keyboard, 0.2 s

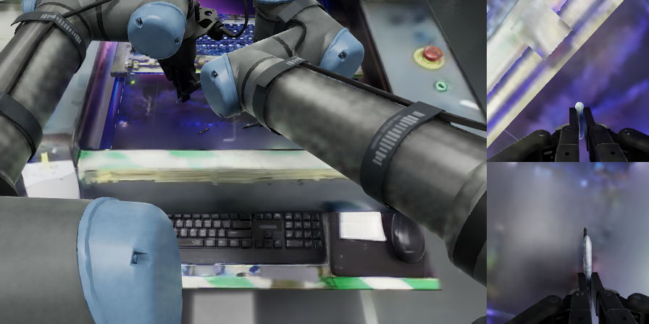R 72 595 490, 0 100 0, 35 -1 -94, 7. L -107 595 555, 0 100 -1, 72 0 -69, 7. Camera 700, 4 84 54, 100 -5 0

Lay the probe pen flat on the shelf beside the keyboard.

R> d1 r24 s3 x6 L> a2 r24 s3 x7
